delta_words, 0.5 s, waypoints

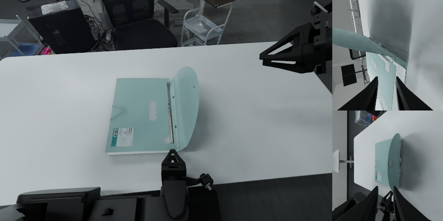R 228 228 269, -68 64 36, 70 71 6, 23. L 21 490 116, 0 45 90, 1 90 -45, 27. Base. Camera 547, 0 86 50, 100 0 0

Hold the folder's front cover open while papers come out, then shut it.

R right 0 tipaway 0 open 1 L left 1 down 6 tipaway 0 open 1 B500500500
